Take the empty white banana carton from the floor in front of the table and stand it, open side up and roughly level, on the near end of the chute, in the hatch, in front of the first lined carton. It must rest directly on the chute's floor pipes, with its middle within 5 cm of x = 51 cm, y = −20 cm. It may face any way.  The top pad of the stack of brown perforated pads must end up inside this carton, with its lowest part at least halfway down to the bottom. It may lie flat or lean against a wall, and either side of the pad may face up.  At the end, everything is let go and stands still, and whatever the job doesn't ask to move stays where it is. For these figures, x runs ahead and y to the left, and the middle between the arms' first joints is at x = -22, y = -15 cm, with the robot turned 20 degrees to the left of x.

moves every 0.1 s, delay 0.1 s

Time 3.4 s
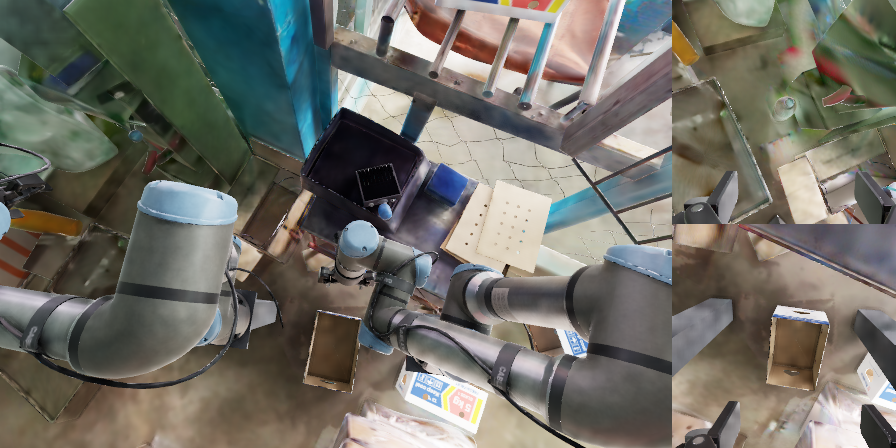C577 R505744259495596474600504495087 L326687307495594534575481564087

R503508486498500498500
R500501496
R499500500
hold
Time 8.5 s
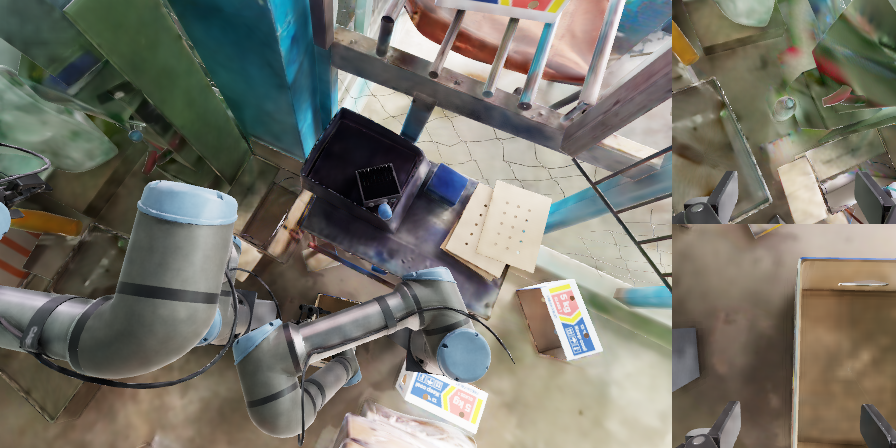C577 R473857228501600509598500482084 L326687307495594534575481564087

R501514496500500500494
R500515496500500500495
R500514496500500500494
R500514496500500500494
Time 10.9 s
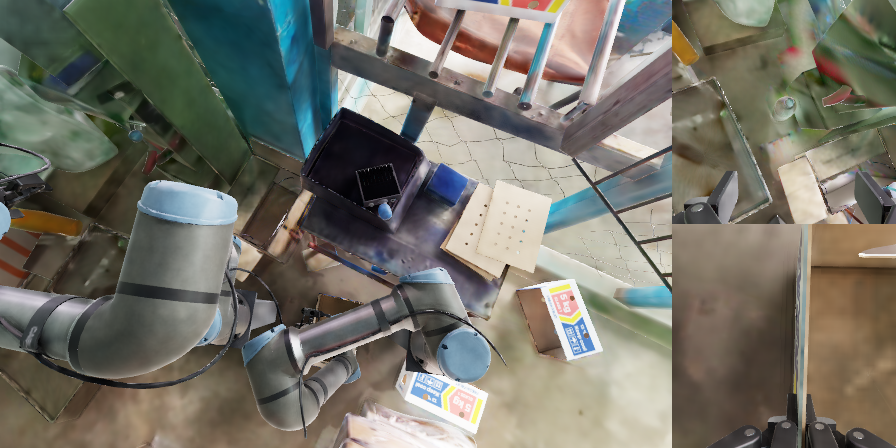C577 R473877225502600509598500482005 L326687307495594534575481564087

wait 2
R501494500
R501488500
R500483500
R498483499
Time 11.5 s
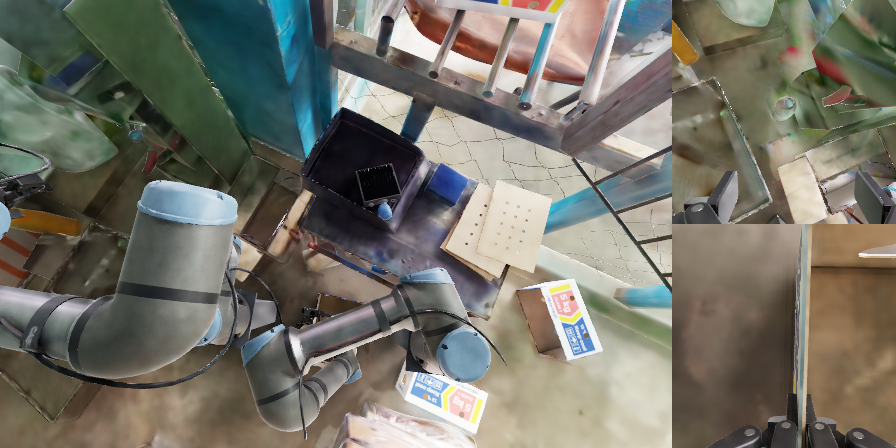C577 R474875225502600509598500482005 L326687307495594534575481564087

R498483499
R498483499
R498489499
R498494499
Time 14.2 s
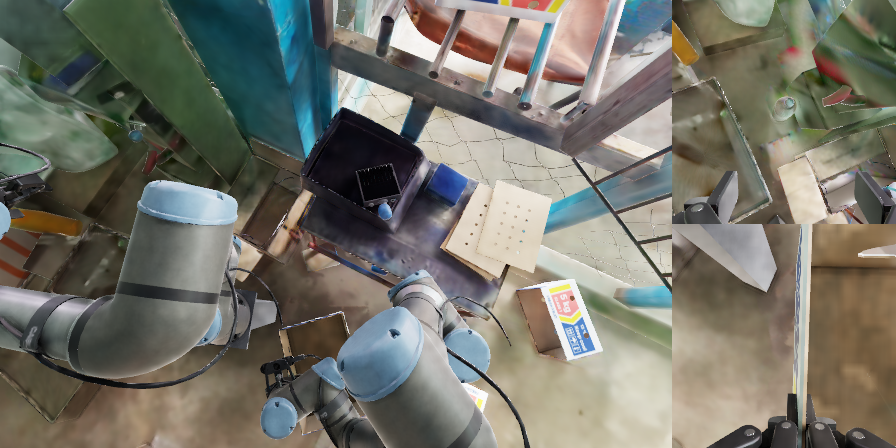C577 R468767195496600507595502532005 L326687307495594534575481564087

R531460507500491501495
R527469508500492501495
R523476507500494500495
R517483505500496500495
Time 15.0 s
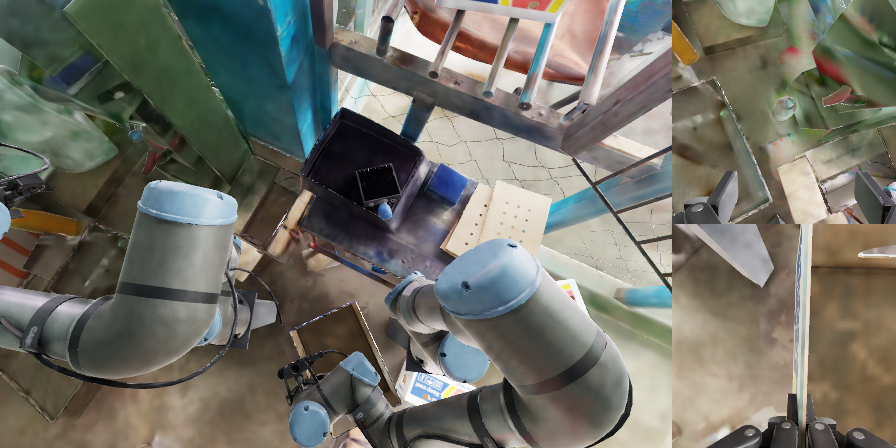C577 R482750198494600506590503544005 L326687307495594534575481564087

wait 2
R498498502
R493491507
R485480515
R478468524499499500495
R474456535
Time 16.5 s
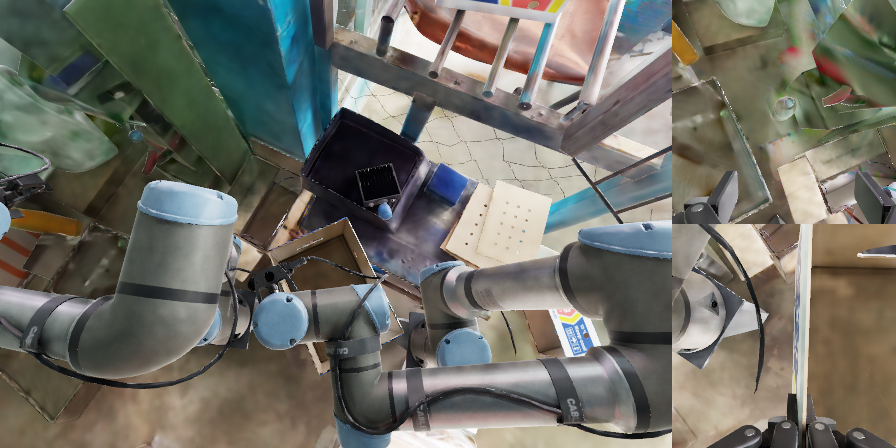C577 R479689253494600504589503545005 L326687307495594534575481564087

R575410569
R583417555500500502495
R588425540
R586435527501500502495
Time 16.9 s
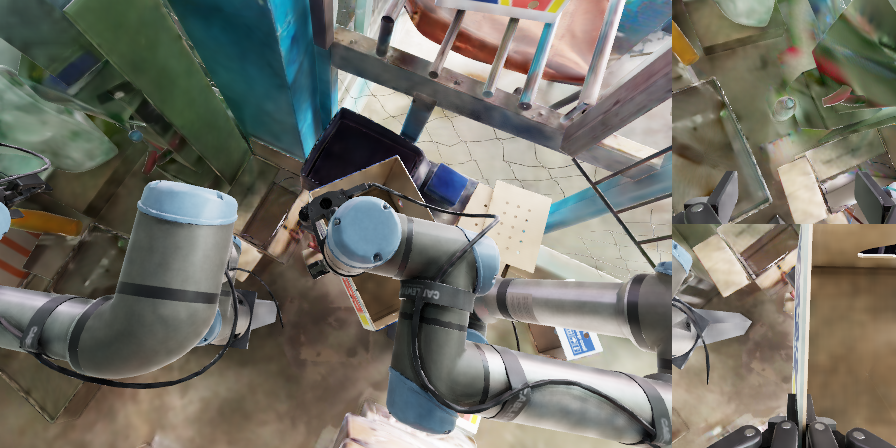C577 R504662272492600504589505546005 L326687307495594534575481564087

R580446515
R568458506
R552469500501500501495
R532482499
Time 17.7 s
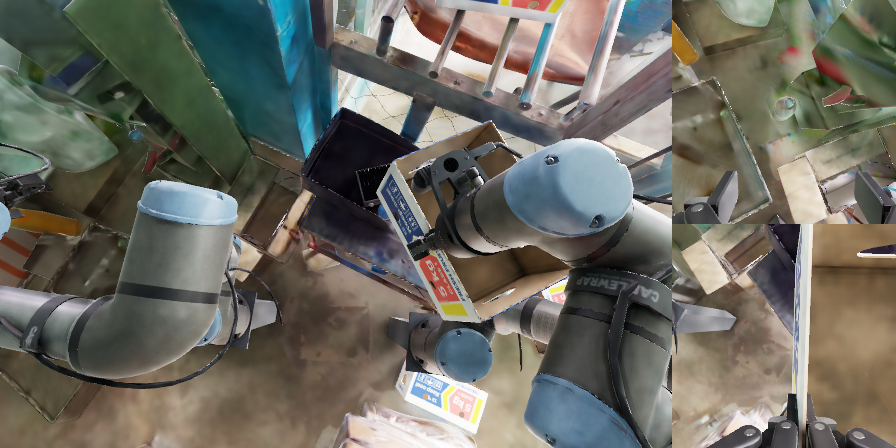C577 R537640276490599506589506546005 L326687307495594534575481564087

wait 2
R500498501
R499496504500498500495
R497493510500496500495
R495490516500494499495
R494487522501493499495
R494485527501492499495
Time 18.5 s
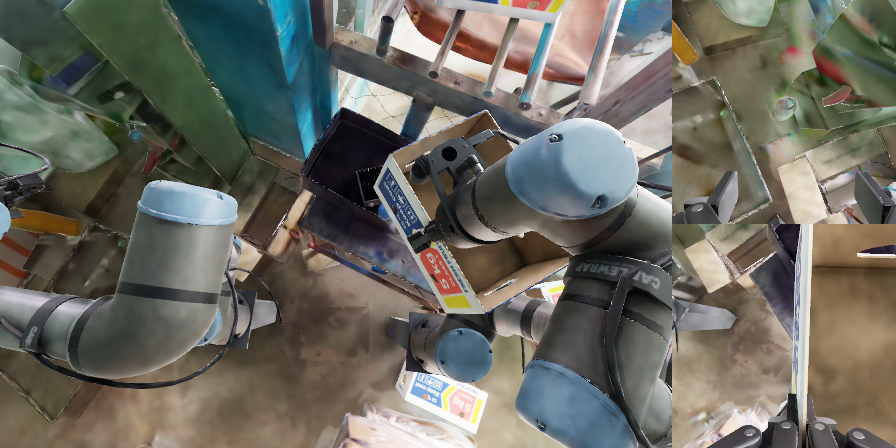C577 R537638280490599506586505550005 L326687307495594534575481564087

R495484533501491499495
R495483539501489499495
R496483545501488498495
R499485550501487498495
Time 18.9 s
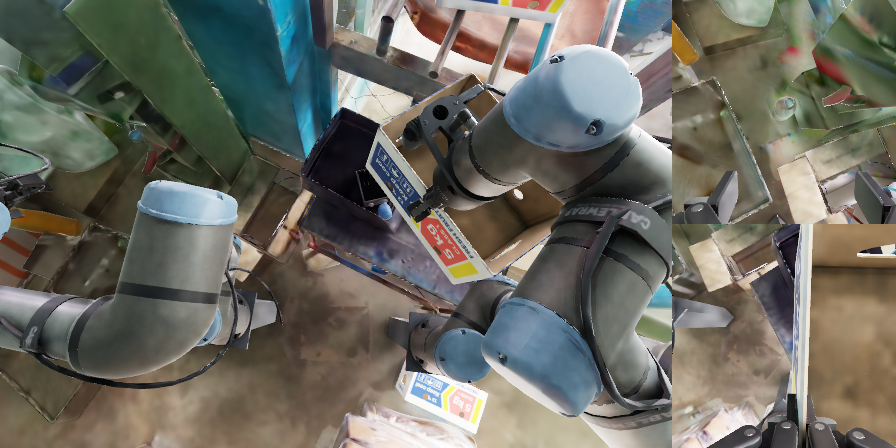C577 R535632292491599506580504560005 L326687307495594534575481564087

R503486556501487498495
R508489560501487499495
R512491563500486499495
R517494564500486499495
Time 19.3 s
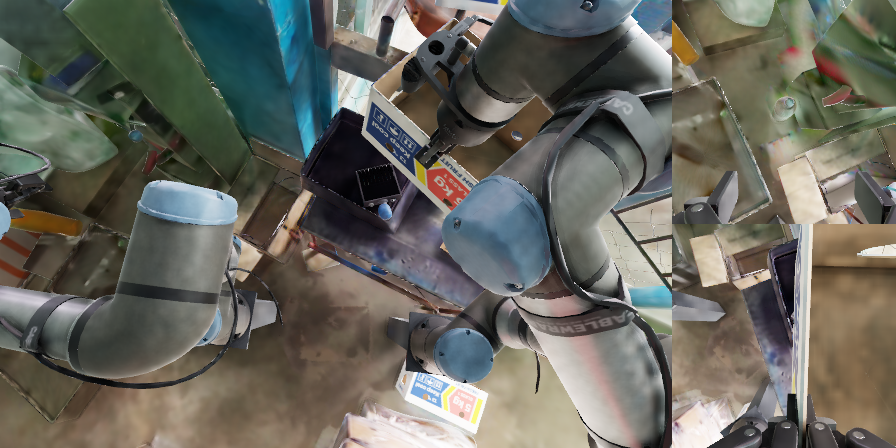C577 R537627312492600505569501572005 L326687307495594534575481564087

R523497565500486499495
R528501564500487499495
R533503563500487500495
R536505560500487500495
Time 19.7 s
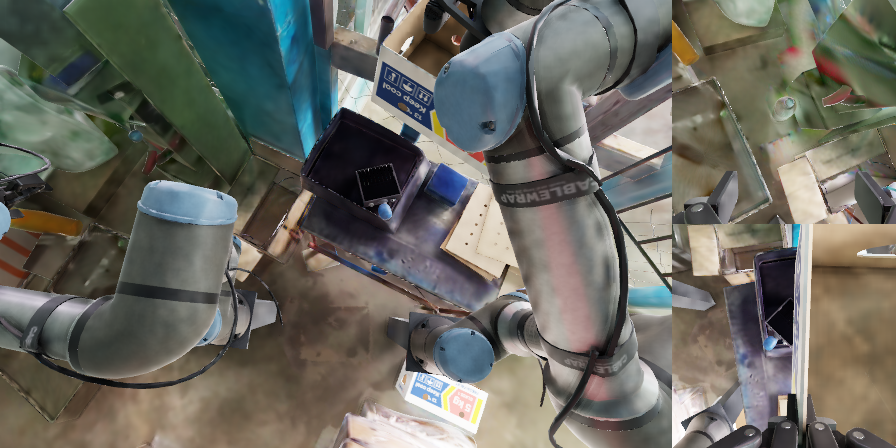C577 R547626335493600504556501583005 L326687307495594534575481564087

R539507555500488500495
R538509549500489499495
R537510542500491500495
R534509536500492500495
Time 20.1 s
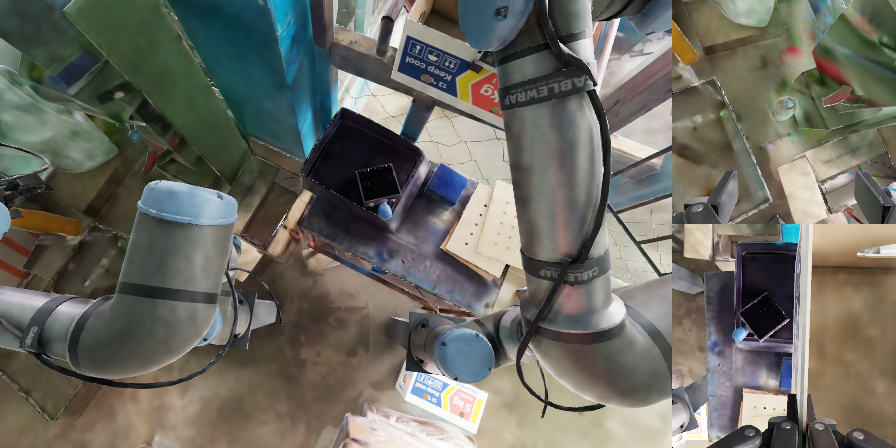C577 R561628353492600503543500590005 L326687307495594534575481564087

R530508529500494500495
R523506521501495500495
R515505512
R506502506
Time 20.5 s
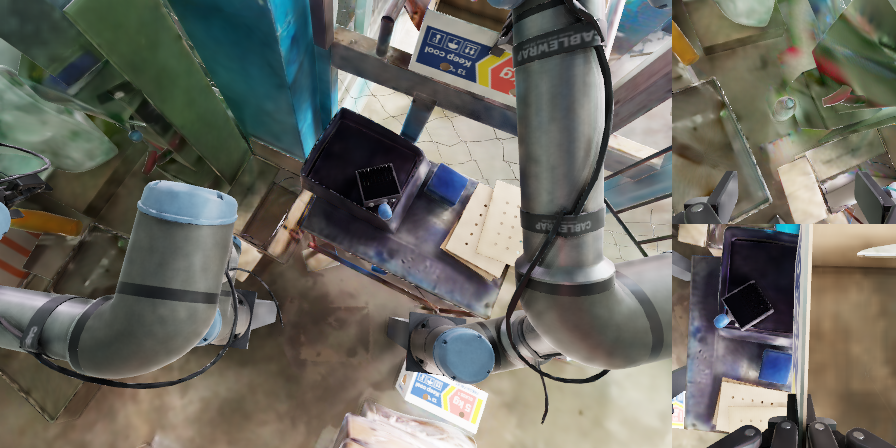C577 R572631363492600503535500593005 L326687307495594534575481564087

R501502502
hold
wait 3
R501506502
R502511504
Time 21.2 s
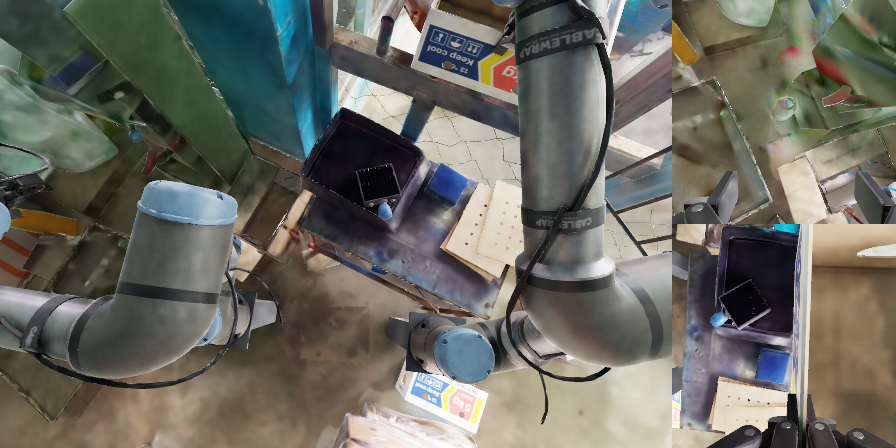C577 R572631363492600503535500593005 L326687307495594534575481564087

R502512503
R502511503
R502512503
R502511503
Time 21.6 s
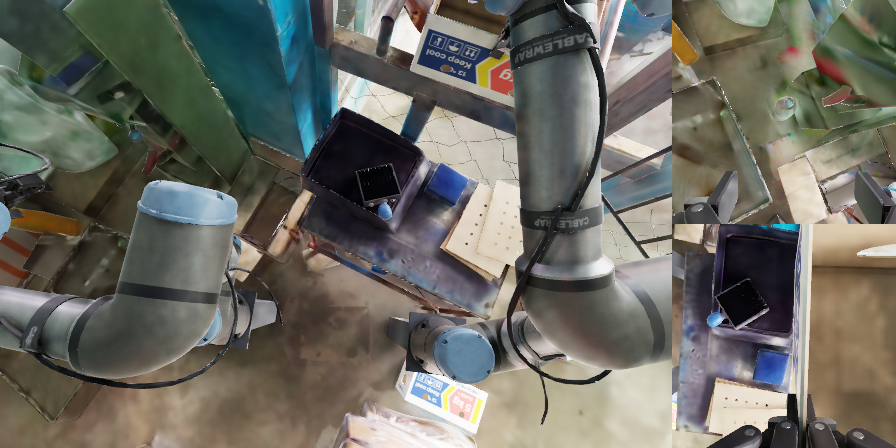C577 R573635364492600503535500594005 L326687307495594534575481564087

R501510502
R501509500
R501509500
R501506499
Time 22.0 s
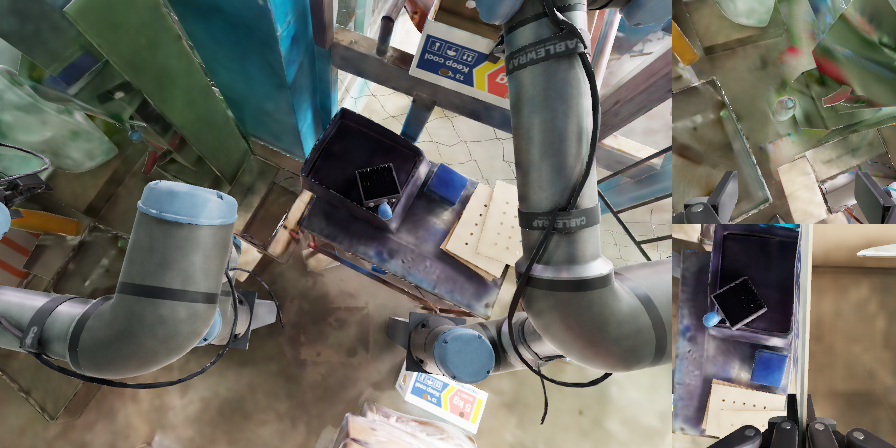C577 R573639365492600503535500594005 L326687307495594534575481564087

R500503500500500500526
R500501500500500500526
R500500500500500500525
R500500500500500500513
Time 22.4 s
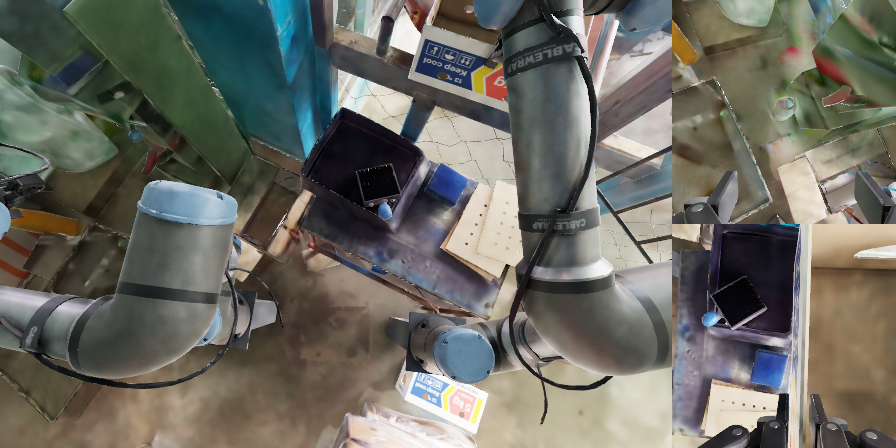C577 R573640365492600503535500594030 L326687307495594534575481564087

hold
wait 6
R500494500500500500506
R500488500500500500506
R500486500500500500505
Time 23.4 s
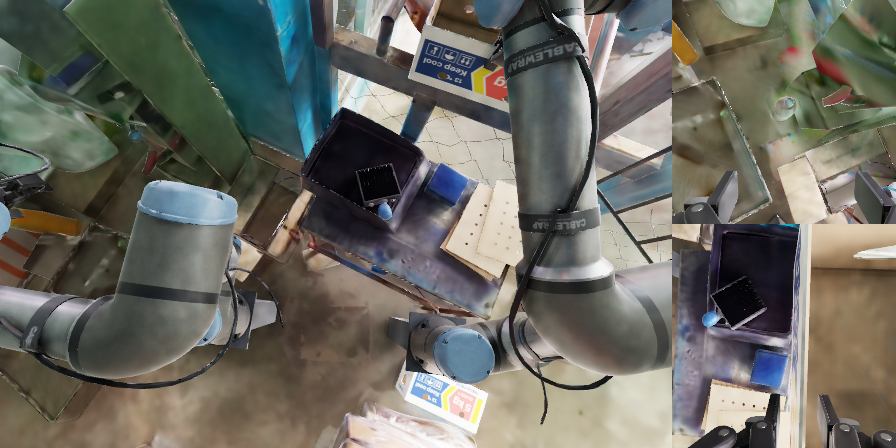C577 R573638365492600503535500594036 L326687307495594534575481564087

R500487500499500500506
R500486500499500500506
R500486500499500500506
R500487500500500500506
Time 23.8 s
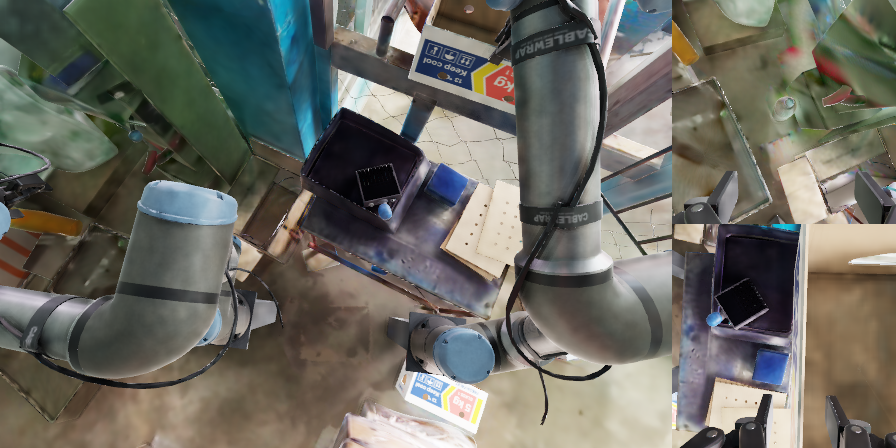C577 R573633365492600503535500594042 L326687307495594534575481564087

R500486500500500500506
R500486501500500500505
R500486501500500500509
R500486500500500500509
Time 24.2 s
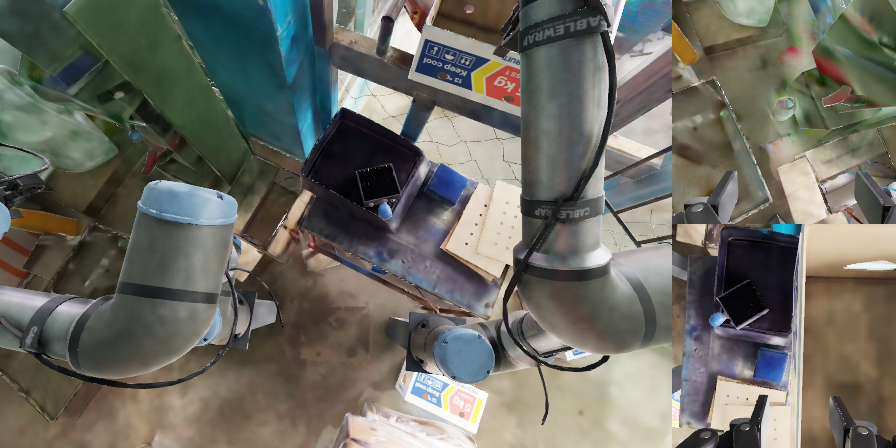C577 R573629365492600503535500594048 L326687307495594534575481564087

R501488500500500500509
R501494500
hold
hold
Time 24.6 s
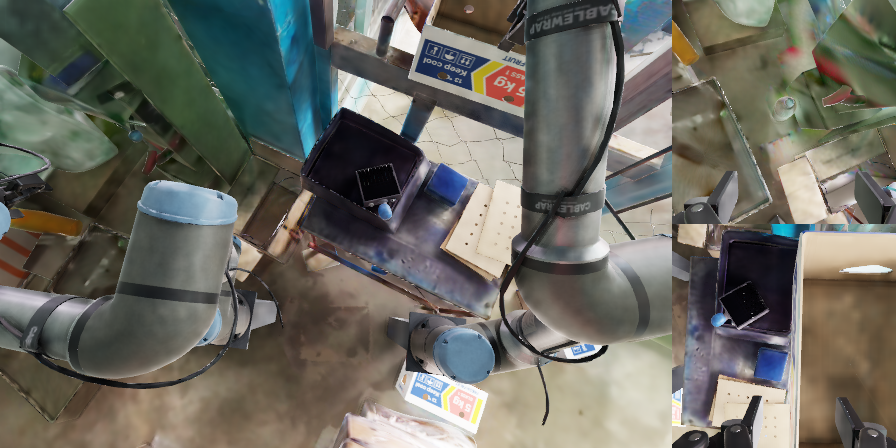C577 R573625365492600503535500594057 L326687307495594534575481564087

hold
R501500498
R502500493500501500500
R505501484500502501500
R507501475501504502500
R510503466502506503500
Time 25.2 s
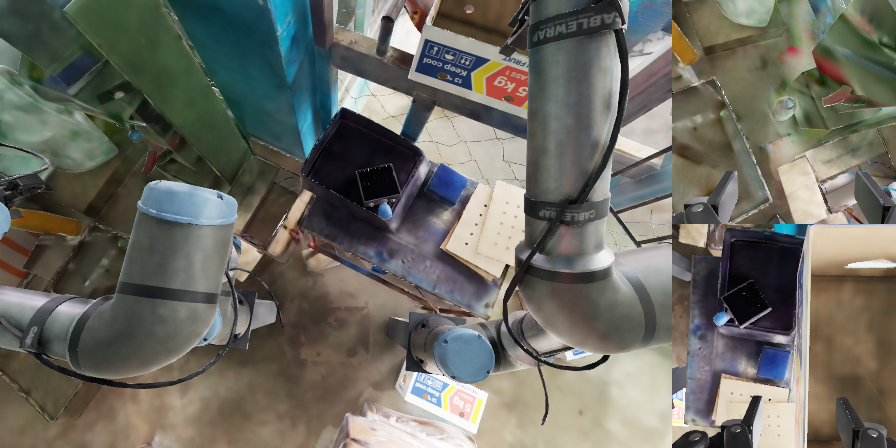C577 R574625362491600503537500593057 L326687307495594534575481564087

R511506460503507504500
R513511453503508505500
R513516448503508505500
R513522443503509505500
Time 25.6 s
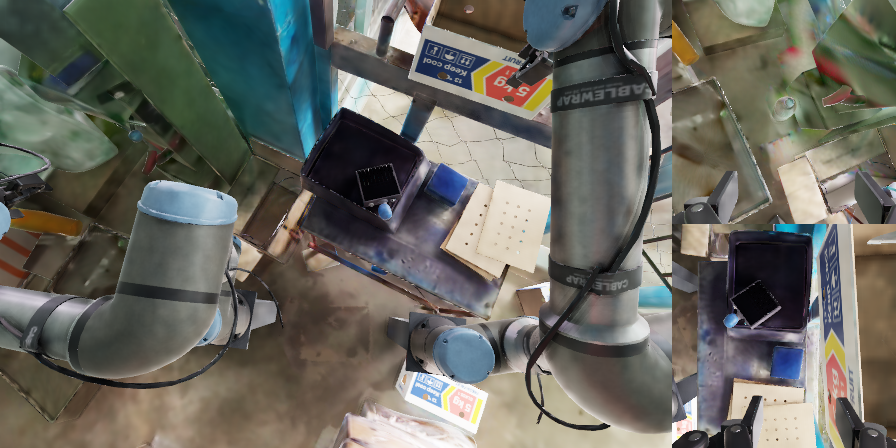C577 R577629347487599507544500590057 L326687307495594534575481564087

R512528441503508505500
R511534440503509505500
R510538442503508505500
R509541444502508505500
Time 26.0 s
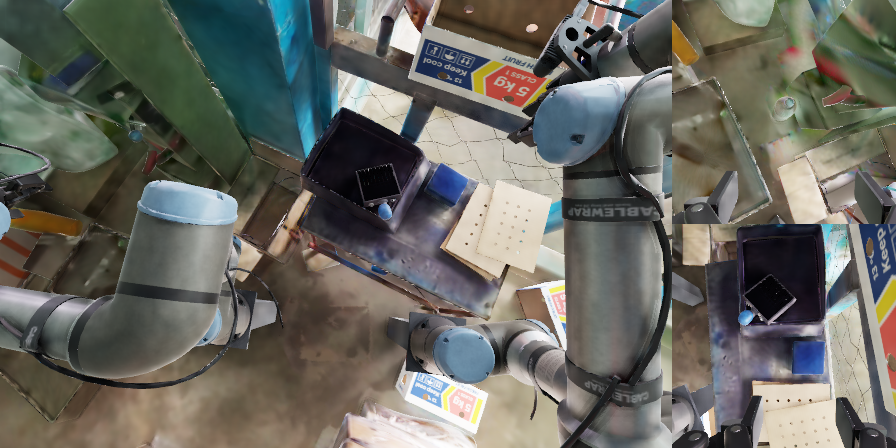C577 R581639326482598512554499584057 L326687307495594534575481564087

R507543448502507505500
R505543453502507505500
R504541459502506504500
R503534467502505503500
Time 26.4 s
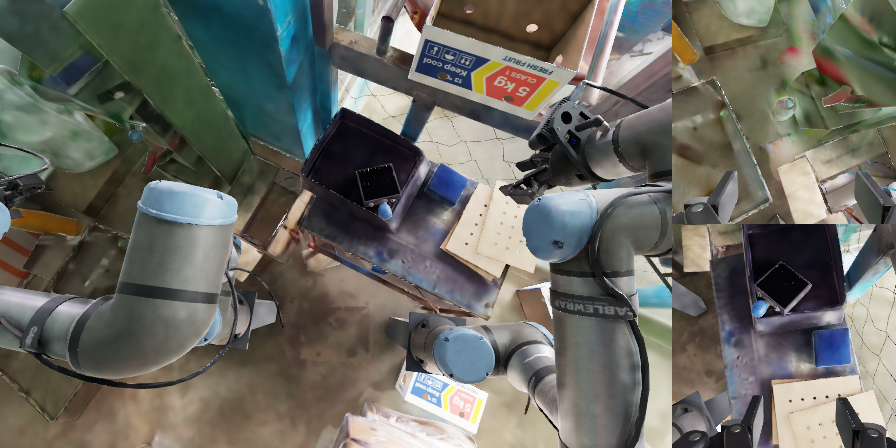C577 R583655307477596517561501579057 L326687307495594534575481564087

R502527476501504502500
R501517486501503502500
R501507494
R500501498
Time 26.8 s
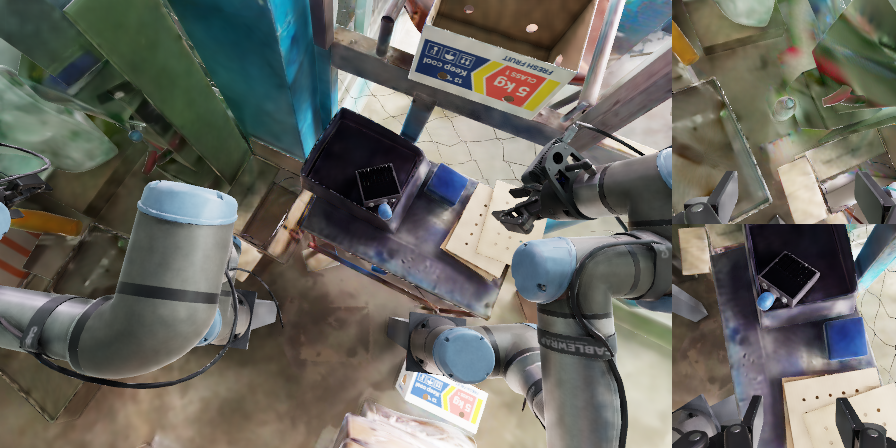C577 R583664299475595519565501576057 L326687307495594534575481564087

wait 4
R500501501
R500504502499503500500
R500509504498508500500
R500514505496513501500
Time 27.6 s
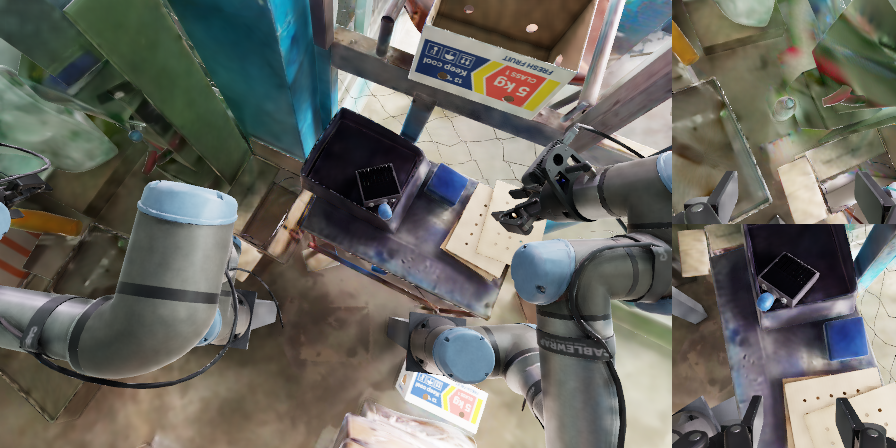C577 R583665299476595519566502575057 L326687307495594534575481564087

R499518507495516501500
R499521508494518501500
R499524509494521501500
R500527509493524502500
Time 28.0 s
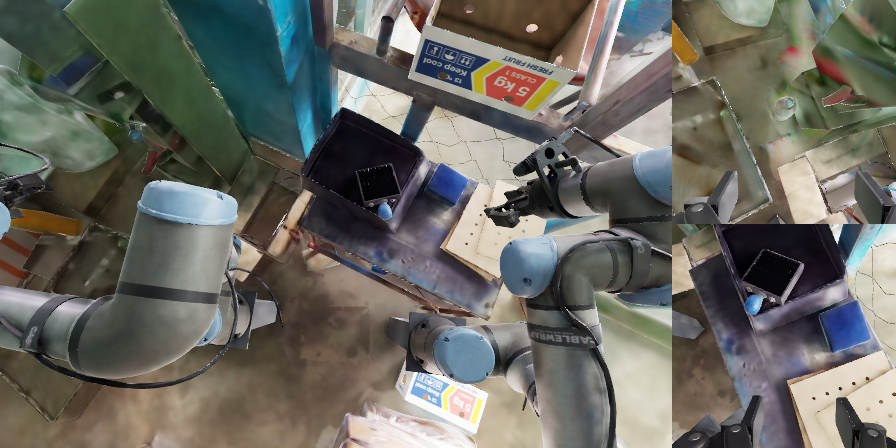C577 R583671302478596518580507560057 L326687307495594534575481564087

R499529509493527502500
R499531508493528502500
R499532507493529501500
R499532507493529501500
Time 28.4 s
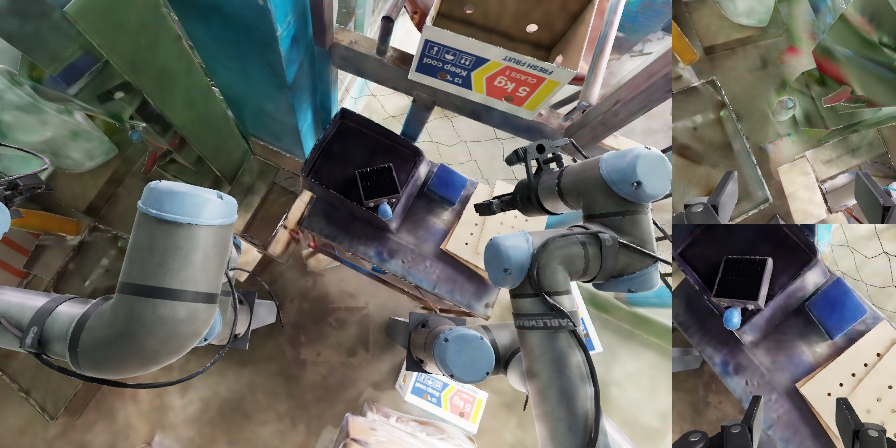C577 R583681305481597517595513529057 L326687307495594534575481564087

R499532506493529501500
R499531504493528501500
R500531503494528501500
R499529502494526501500
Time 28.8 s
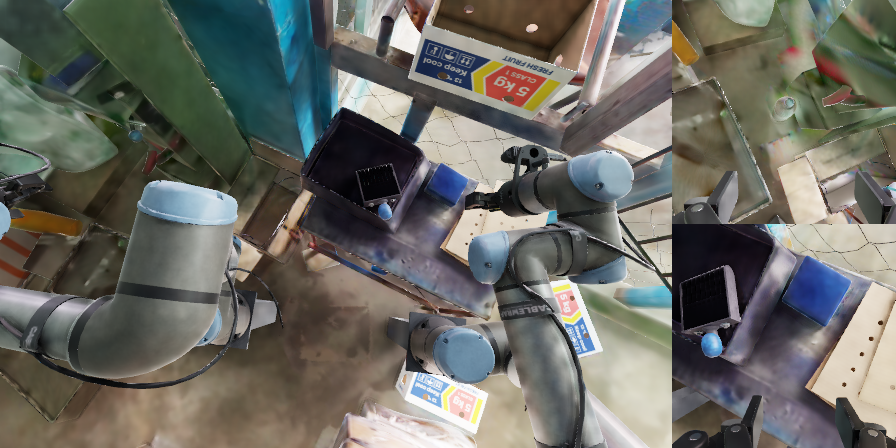C577 R582693306485598514598516493057 L326687307495594534575481564087

R500527501495524501500
R500523500496522501500
R500520500497519500500
R499516500497516500500
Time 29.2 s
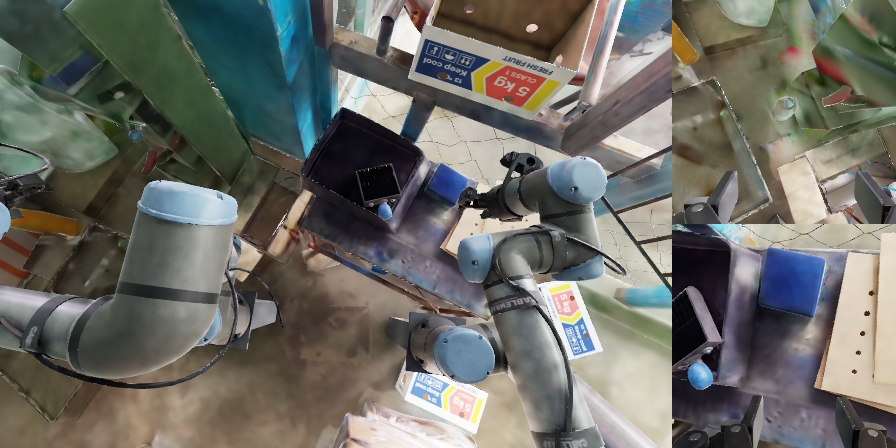C577 R582702307488598512592516463057 L326687307495594534575481564087

R500512500498511500500
R500508500499507500500
R500504500
hold
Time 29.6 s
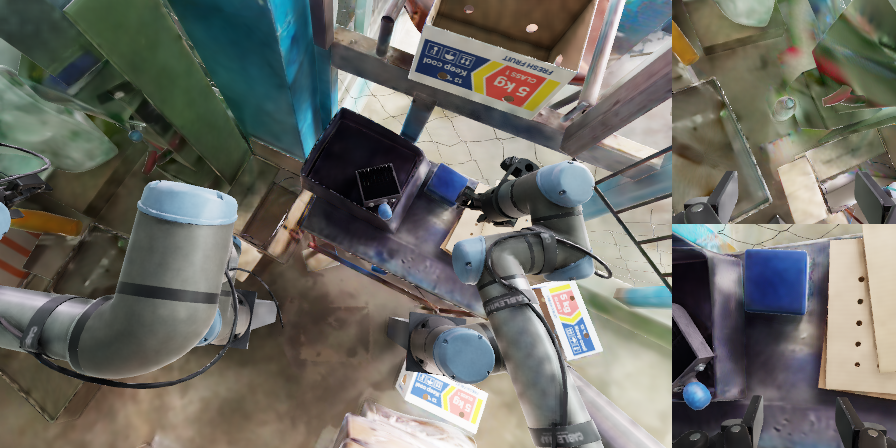C577 R582706307490599512586515451057 L326687307495594534575481564087

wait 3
R500501501500501500500
R500503501499504500500
R501508502499508500500
R501512503498512500500
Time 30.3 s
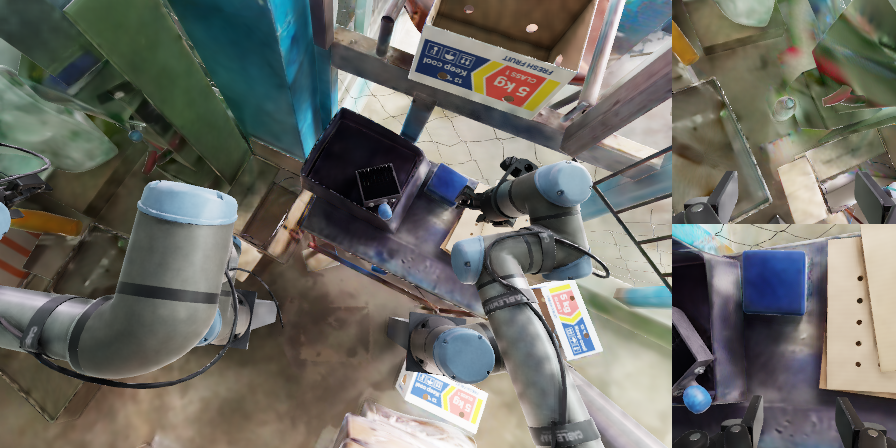C577 R582707307490599511583514447057 L326687307495594534575481564087

R501516504498516500500
R501519505497520500500
R501522505497523500500
R501524504497526500500
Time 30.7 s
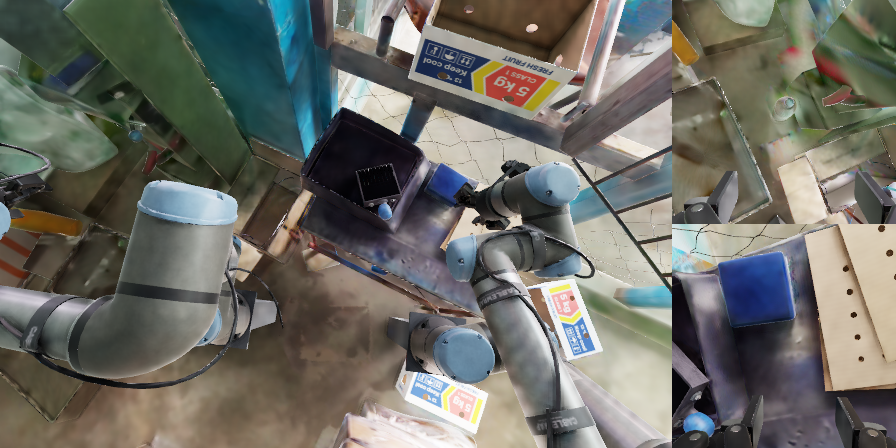C577 R583713308492599511572513431057 L326687307495594534575481564087

R501526503498528500500
R502527503498529500500
R502528503498530500500
R502527502498530500500
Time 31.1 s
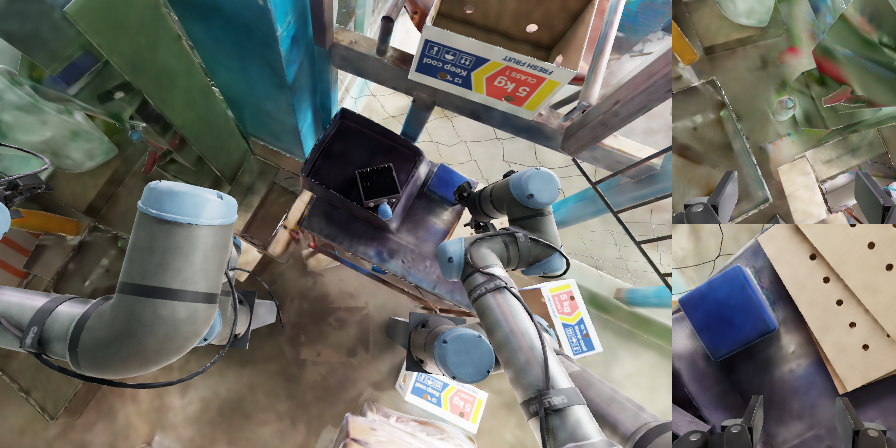C577 R583722310496599510544511411057 L326687307495594534575481564087

R502527500498531500500
R503526499499530500500
R503525498499529500500
R503523498499527500500
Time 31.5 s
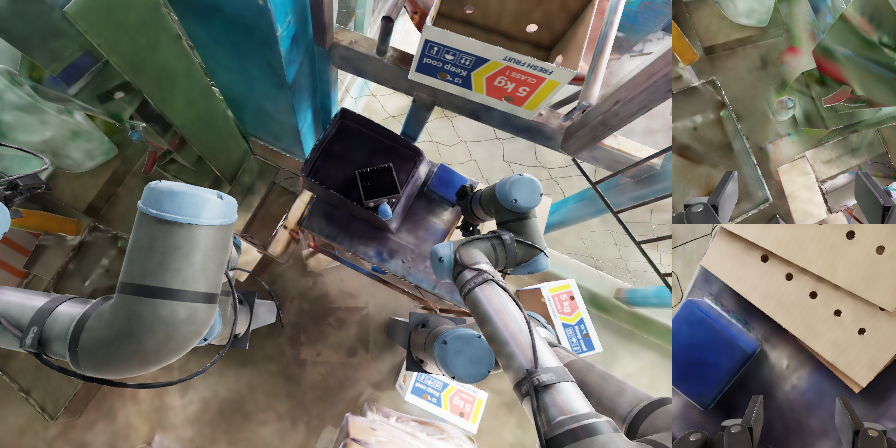C577 R584732310499600509507509401057 L326687307495594534575481564087

R502521498499525500500
R502519498500522500500
R502516497500519500500
R502512497500516500500
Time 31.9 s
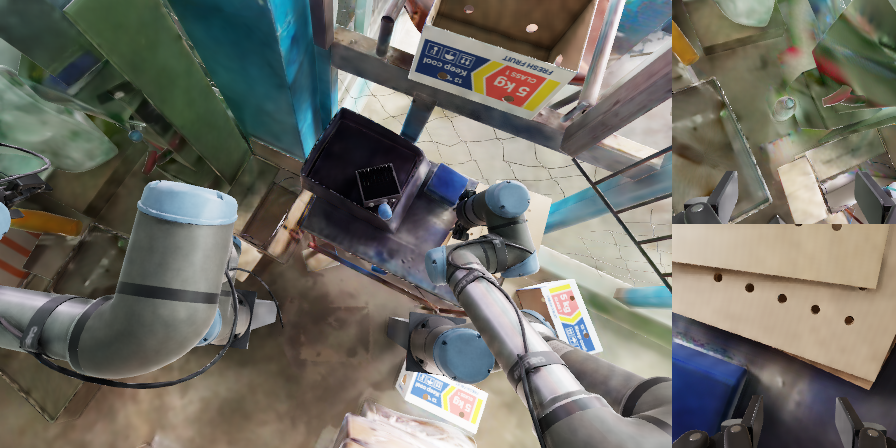C577 R585739309502600508477508403057 L326687307495594534575481564087

R501509498500512500500
R501506499501507500500
R501503500500503500500
hold
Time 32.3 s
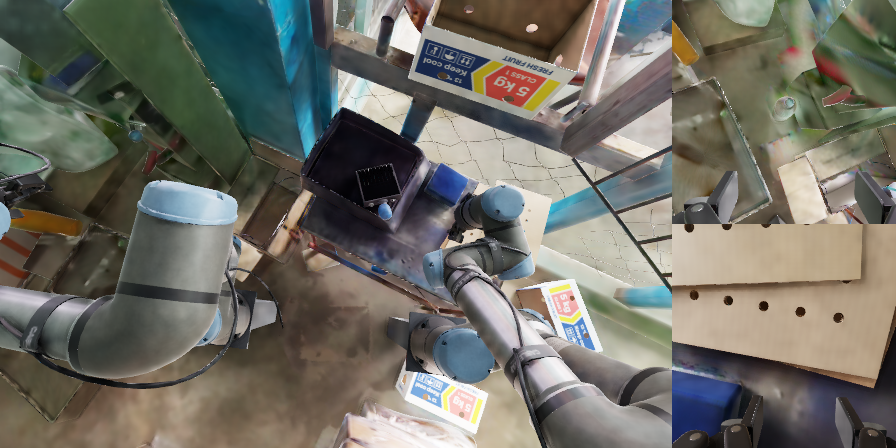C577 R585742308503600508464509407057 L326687307495594534575481564087

hold
hold
hold
R499505499500500500460
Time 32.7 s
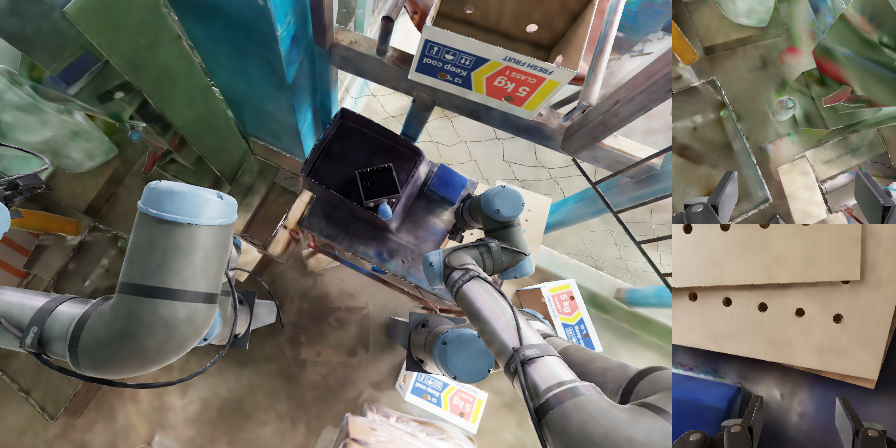C577 R585743308503600508463508407057 L326687307495594534575481564087

R498511498500500500460
R498515498500500500460
R498515498500500500461
R499516498500500500478
